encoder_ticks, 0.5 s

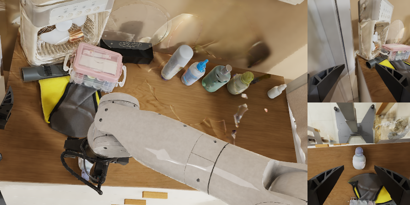R joints 54 -100 -45 -95 48 -25 51, 327 77 81, 0 0 -100, 4 100 0, 79. L joints 93 -82 -125 -127 6 48 -53, 463 330 99, 93 -21 -29, -23 -97 -3, 90. Camera 131 207 873, 39 -31 -87, 1 -94 34
2662,908,1536,966,2599,1759,2630,79,3109,1121,627,608,2121,2597,1440,90

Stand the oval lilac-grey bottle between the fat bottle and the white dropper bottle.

2636,895,1525,959,2578,1780,2596,80,3109,1121,627,608,2121,2597,1440,90
